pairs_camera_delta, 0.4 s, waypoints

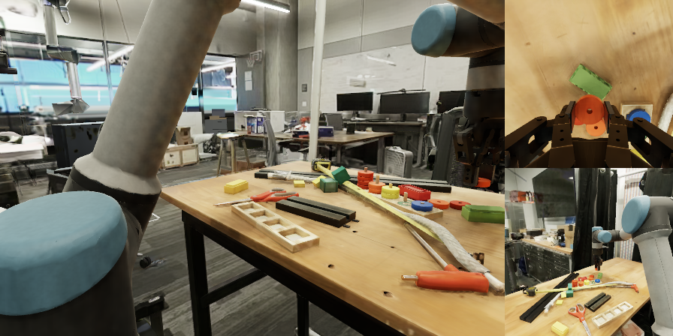R 428 13 544, 1 98 20, -94 8 -32, 33. Camera 218, -2 -98 -21

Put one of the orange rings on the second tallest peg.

position x=-128 y=-20 z=+121 rotation rx=+0.0 ry=+0.0 rz=-0.1 grip=-33
